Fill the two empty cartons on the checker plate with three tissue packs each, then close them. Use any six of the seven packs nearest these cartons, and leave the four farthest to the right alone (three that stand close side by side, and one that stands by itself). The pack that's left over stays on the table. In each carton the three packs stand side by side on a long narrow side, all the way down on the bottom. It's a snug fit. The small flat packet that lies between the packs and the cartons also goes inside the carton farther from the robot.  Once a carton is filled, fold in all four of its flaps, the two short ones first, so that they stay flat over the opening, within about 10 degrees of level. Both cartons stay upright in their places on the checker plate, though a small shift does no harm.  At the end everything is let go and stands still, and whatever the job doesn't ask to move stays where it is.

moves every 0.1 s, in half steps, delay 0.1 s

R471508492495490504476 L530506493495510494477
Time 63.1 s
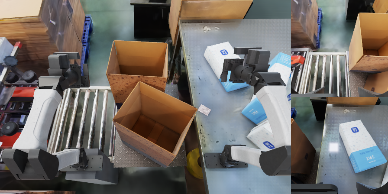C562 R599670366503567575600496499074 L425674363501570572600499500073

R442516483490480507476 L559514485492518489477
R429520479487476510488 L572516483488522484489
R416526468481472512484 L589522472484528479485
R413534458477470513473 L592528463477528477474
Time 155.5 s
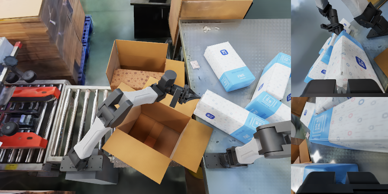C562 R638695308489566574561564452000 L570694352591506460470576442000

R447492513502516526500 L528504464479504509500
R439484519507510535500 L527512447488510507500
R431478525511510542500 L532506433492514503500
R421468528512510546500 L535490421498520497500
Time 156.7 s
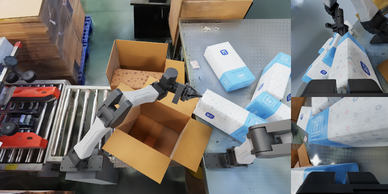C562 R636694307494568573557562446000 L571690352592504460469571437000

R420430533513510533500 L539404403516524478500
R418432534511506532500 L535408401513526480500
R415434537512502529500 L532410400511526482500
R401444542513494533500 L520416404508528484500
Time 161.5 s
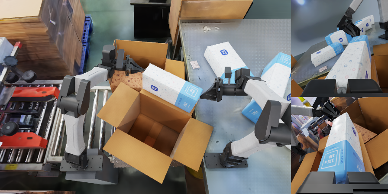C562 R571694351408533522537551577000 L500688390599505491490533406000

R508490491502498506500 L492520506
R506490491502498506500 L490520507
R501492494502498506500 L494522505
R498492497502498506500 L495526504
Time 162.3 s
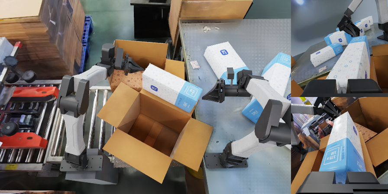C562 R573693349408533522537551578000 L499687390599506490489533406000

R497496502 L499526506
R498496501 L499526506
L500524503
L500516500
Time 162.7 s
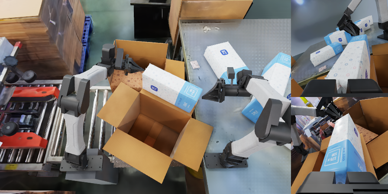C562 R572692350407530522535552578000 L499689391599506490488532406000

hold
hold
hold
R503502498507496490500 L498496507499496508500
R506502495514492479500 L494496515495492516500
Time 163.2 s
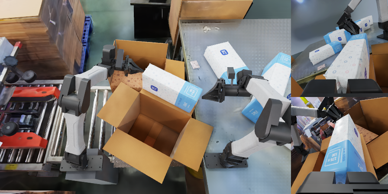C562 R572692350407530522535552578000 L499691391599506489488530405000

R503500498521490469500 L496498518491488524500
R500498497527488462500 L498510517485484529500
R494494499530486457500 L502530509478482534500
R492496506533484455500 L505544504475482537500
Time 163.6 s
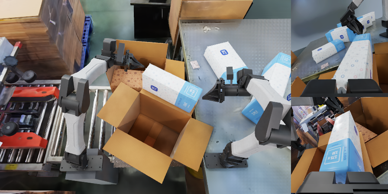C562 R573692349410537521537543582000 L498685395599513493489530405000

R495500514533486455500 L507546502475482539500
R497502520535486453500 L514540499476484538500
R494500525529492463500 L523532490481488532500
R489498528524494472500 L526530481485492524500
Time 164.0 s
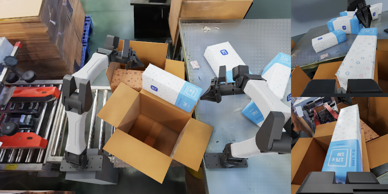C562 R570693348415550519536527589000 L499687397596526498493520402000

R487490532521498484500 L531526469486498515500
R482484536521496491500 L535520463486504508500
R481478537526494498500 L539512455487508502500
R477472543530492503500 L548506444483512500500
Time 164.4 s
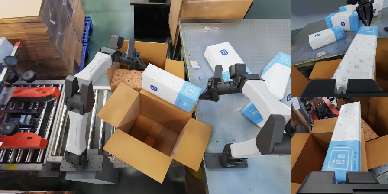C562 R569693349418555519536522591000 L502688395595531498492517402000

R470464540532490506500 L554502429479516499500
R463456541534488509500 L560498414474522495500
R456450531531486514500 L556488405470522493500
R450444523529484518500 L551480396464522492500
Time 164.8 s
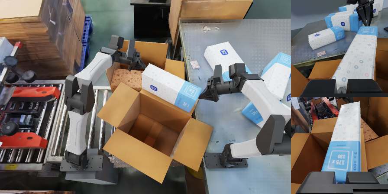C562 R568693350419555519536522591000 L502688395595531498492517402000

R444438509525482523500 L541470386458522491500
R438432497522482526500 L533460377453522491500
R437422493523480530500 L531448371454522489500
R438414492524480532500 L532438370455524487500
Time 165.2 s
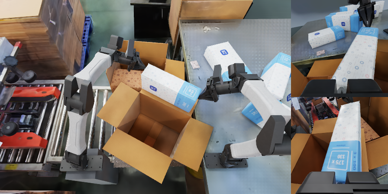C562 R567691348418555518536523591000 L500688393595532498494511401000

R447412500527482529500 L543434377465526484500
R453412508532484529500 L554426389477528483500
R462416526540484523500 L564422406493530480500
R469418541544486519500 L572418420504532479500
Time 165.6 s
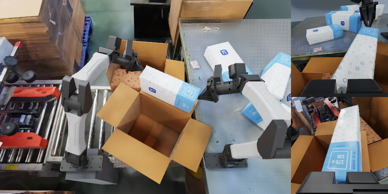C562 R566689347417553518535523591000 L499688391594533497495504400000

R479420561552488513500 L584416436517534477500
R489418581562490508500 L595414450530534477500
R498420597568492504500 L608416463539534475500
R505426606572492498500 L617426472545534476500
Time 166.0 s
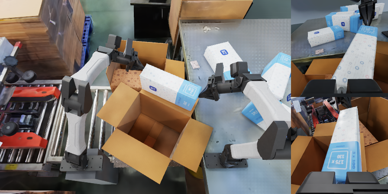C562 R567687350418553522536518591000 L500685393595532498495511401000

R504434605568492496500 L619440472543534477500
R498440600563490497500 L618456471540534480500
R484452578551486501500 L606472455522534483500
R472460559540482507500 L595480440509532486500
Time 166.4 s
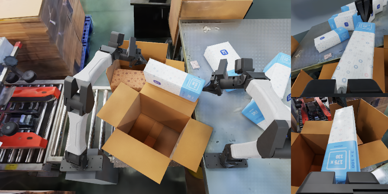C562 R573687359424556533541502591000 L504684399595532503493530405000

R457460533531480514500 L581480418493532488500
R448460514523478520500 L570480404482530489500
R442460493515478524500 L557480389468528491500
R436462476508478527500 L541482376458524494500
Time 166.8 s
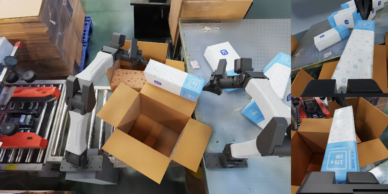C562 R573688359424556532541503591000 L504686399594533503493529404000

R428470454499476531500 L526486362443520498500
R422472436491474534500 L512486348432516499500
R414476427488472537500 L502494343424514502500
R410480425485470539500 L497504344421512505500
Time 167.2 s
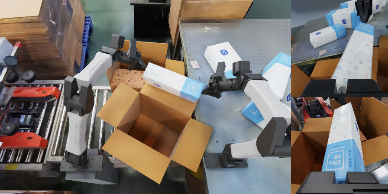C562 R571691353421556526539513591000 L501687392593536499494513401000

R413494428483470538500 L498518348419510506500
R415504431484470535500 L497530354422506509500
R420518440489470531500 L499546360423506511500
R424528452493470528500 L504558369427506513500
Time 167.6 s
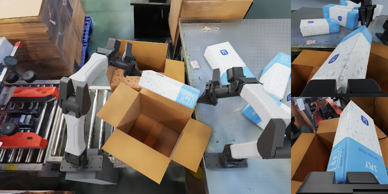C562 R565695343416552513531527591000 L495691382592539493498487401000

R439514476501476524500 L518542391444508509500
R446520491507478522500 L525546401452508509500
R447526500514478522500 L528548408456510508500
R448532501516478521500 L529552413459510506500
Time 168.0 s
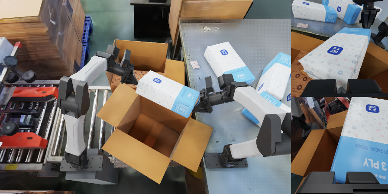C562 R560702334414551500524540589000 L491699374589543487502468405000

R452532506520478520500 L533554417461512505500
R459518516523482520500 L536540425467512500500
R463508523526484521500 L539528435473512498500
R472500519520488517500 L533516447480508500500
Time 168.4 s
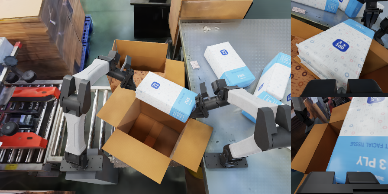C562 R558710330414551493519545587000 L489707371587547484505459409000

R478498511515492514500 L526512458486506501500
R484500505513494510500 L519512466490504503500
R489502498508494507500 L511514474492504506500
R487500500508494507500 L512510476494504505500
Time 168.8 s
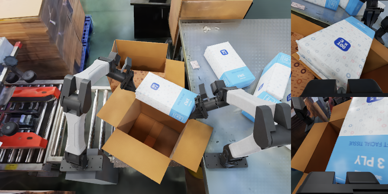C562 R558711330415551492519545587000 L488709370586548483506458409000

R495496496506494505500 L506508481494504505500
R501496492506494505500 L501506484494502505500
R504496489505494504500 L496506488494502505500
R506496485504496505500 L493502490494502505500
